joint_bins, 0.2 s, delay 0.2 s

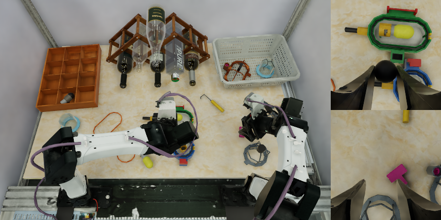R joints -23 63 41 -46 -44 -57, 238 -303 108, 52 53 -67, 69 -72 -4, 45. L joints -71 98 73 -41 -52 -62, 233 -6 136, 82 2 -57, 3 -100 1, 32. Camera -153 -37 957, 48 4 -87, 0 -100 -4

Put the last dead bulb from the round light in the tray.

142 142 130 146 136 142 109 144 119 123 129 141 141 0
